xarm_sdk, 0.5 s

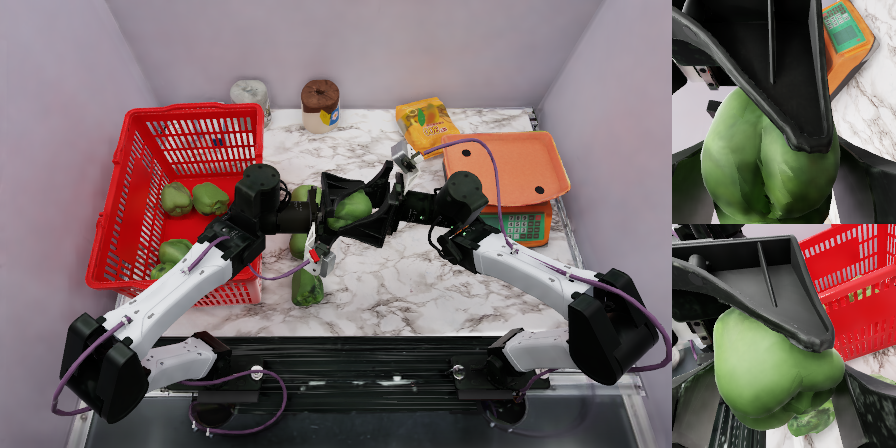R 233 23 305, 12 99 11, 93 -7 -35, 83. L 245 9 307, 7 -98 -16, -32 13 -94, 77. Camera -159 45 959, 49 0 -87, 0 -100 0
right.set_servo_cartesian([233.2, 23.4, 305.4, -71.8, -68.5, -23.9])
right.set_gripper_position(676)
left.set_servo_cartesian([244.9, 9.5, 306.5, -99.7, -17.6, -172.7])
left.set_gripper_position(628)

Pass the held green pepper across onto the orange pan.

right.set_servo_cartesian([233.0, 23.6, 306.0, -71.7, -67.3, -23.9])
right.set_gripper_position(339)
left.set_servo_cartesian([244.9, 8.4, 307.0, -99.7, -17.2, -172.7])
left.set_gripper_position(833)
